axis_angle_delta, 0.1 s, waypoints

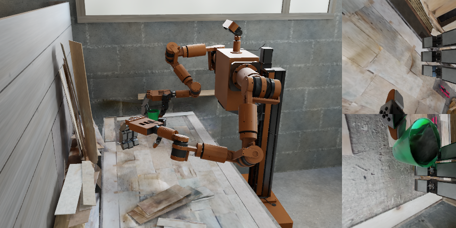R 446 -225 87, -12 15 -98, -56 80 20, 49, tips -129 -48 137, -166 -119 127, -126 -135 128, -101 -159 117. L 523 289 119, -14 3 -99, 99 -3 -14, 78, tips -133 51 135, -170 140 127, -146 168 126, -118 191 115. Camera 564 1836 851, -10 -93 -34, -99 11 0

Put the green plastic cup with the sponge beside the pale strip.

right position: 0.6 -6.7 -1.1; rotation: -0.44 -0.54 -0.71 8.5; gripper: 4.8; thumb: 0.0 0.0 0.0; index: 0.0 0.0 0.0; middle: -0.1 0.0 -0.1; ring: 0.1 0.1 0.0
left position: 0.0 0.0 0.0; rotation: -0.01 0.32 0.95 0.2; gripper: 7.7; thumb: 0.1 0.0 0.0; index: 0.1 -0.1 0.0; middle: 0.0 0.0 0.0; ring: 0.0 0.0 0.0
